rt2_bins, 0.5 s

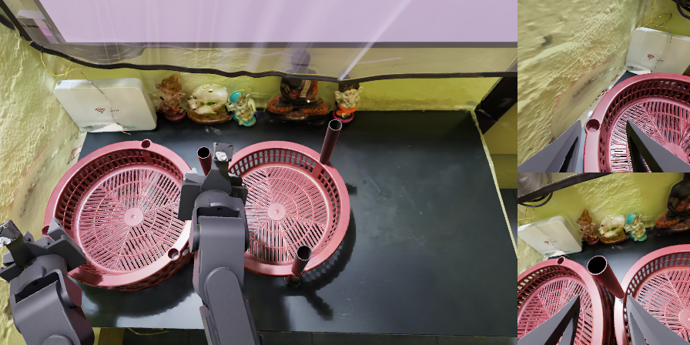R 532 -47 238, 81 23 -54, 6 -95 -30, 46. L 440 240 204, 78 49 -39, 53 -85 0, 45. Camera 266 -146 793, 44 2 -90, 1 -100 -1

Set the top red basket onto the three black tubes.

0 130 140 106 129 129 121 138 125 138 118 102 119 142 138
